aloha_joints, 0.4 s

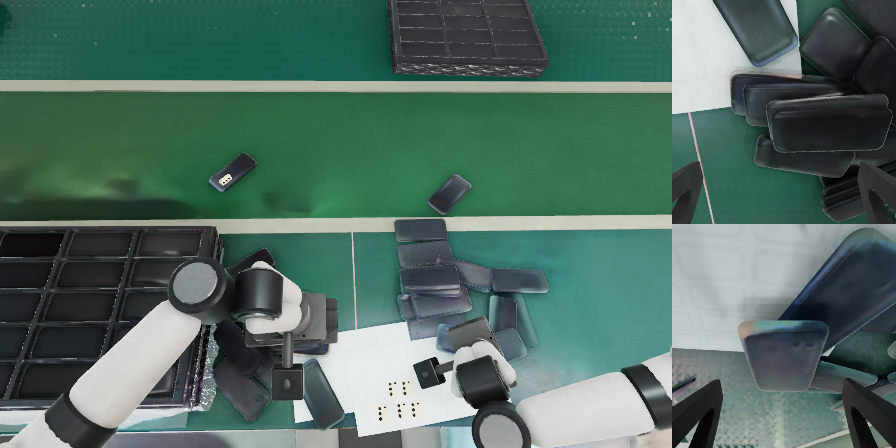R joints -58 35 -113 -122 -65 89 -90, 261 -157 60, 13 -45 -88, 97 26 1, 69. L joints -4 73 -7 -141 -23 -52 -92, 302 180 139, -3 0 -100, 1 100 0, 90. Camera 187 128 754, 45 -3 -89, -4 -100 2
[-0.065, 1.281, -0.128, -2.457, -0.403, -0.900, -1.614, 1.00, -1.006, 0.607, -1.972, -2.135, -1.127, 1.545, -1.575, 0.77]

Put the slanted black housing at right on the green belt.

[-0.065, 1.281, -0.128, -2.457, -0.403, -0.900, -1.614, 0.99, -0.991, 0.598, -1.972, -2.113, -1.124, 1.548, -1.560, 0.77]
